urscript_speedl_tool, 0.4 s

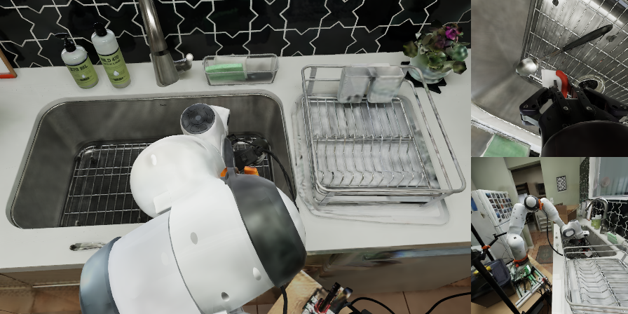R -54 836 522, 7 94 32, -85 22 -47, 29. Camera 995, -1 85 53, 100 1 0

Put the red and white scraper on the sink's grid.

speedl(in_tool([-0.084, 0.115, 0.113, 0.07, 0.13, -0.02]), a=5)
rq_move(204)
